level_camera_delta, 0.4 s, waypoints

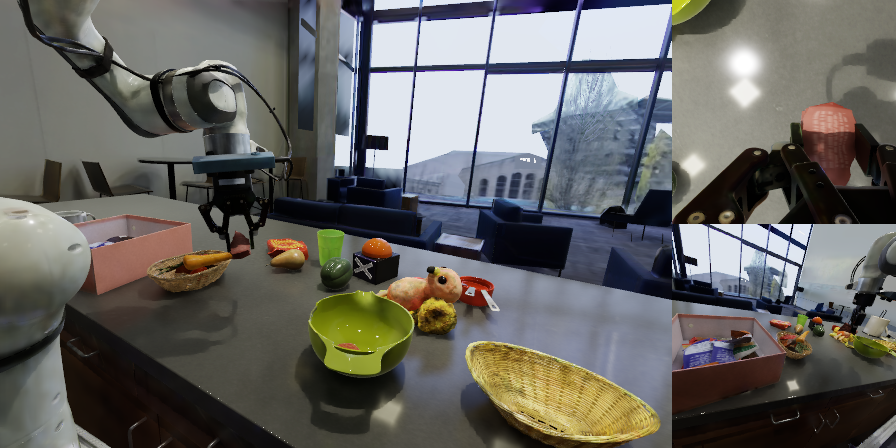R -187 206 638, 13 99 -10, -95 10 -30, 42. Camera 382, 1 23 97, 100 -4 0

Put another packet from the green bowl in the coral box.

R340501567501524506499
